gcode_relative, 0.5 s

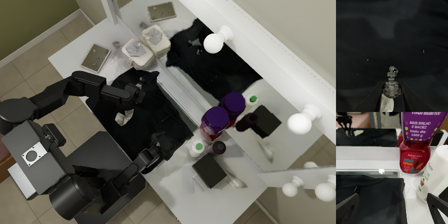R 440 -236 169, 93 -2 -36, -1 -100 2, 99. L 477 95 67, 9 5 -99, 41 -91 -1, 28. Camera 301 -384 1367, 19 22 -96, 75 -66 0

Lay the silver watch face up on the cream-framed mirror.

T2 G91 G1 X-0.1 Y-0.1 Z-0.3 A0.1 B0.1 C0.0 S21.5
